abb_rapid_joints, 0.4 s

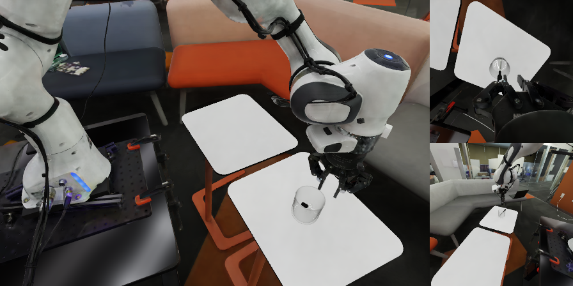R joints -12 42 -14 -102 13 142 114, 589 -282 165, 0 -1 -100, 52 -85 0, 34. Camera 221 -540 703, 21 68 -70, 94 -34 -5
MoveAbsJ [-12.3,41.9,-13.9,-102.1,13.1,142.1,114.2], vmax, fine, tool0;
g_MoveTo 34.4;

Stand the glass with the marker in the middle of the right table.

MoveAbsJ [-12.5,42.3,-13.9,-101.6,13.2,142.0,114.1], vmax, fine, tool0;
g_MoveTo 33.8;
